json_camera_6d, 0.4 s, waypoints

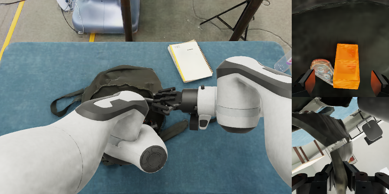R 11 9 663, -95 -2 32, -28 54 -80, 11. L -40 112 803, -18 -11 98, -93 33 -13, 70. Camera 852, 0 -39 -92
{"right": {"position": [0.011, 0.009, 0.663], "rotation": [0.153, 0.844, 0.515, -0.279, 0.536, -0.796], "gripper": 0.011}, "left": {"position": [-0.040, 0.112, 0.803], "rotation": [0.307, 0.938, 0.159, -0.935, 0.329, -0.134], "gripper": 0.070}}

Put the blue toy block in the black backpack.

{"right": {"position": [0.011, 0.009, 0.663], "rotation": [0.154, 0.844, 0.515, -0.279, 0.537, -0.796], "gripper": 0.000}, "left": {"position": [-0.120, 0.136, 0.713], "rotation": [0.520, 0.824, 0.224, -0.790, 0.564, -0.241], "gripper": 0.070}}
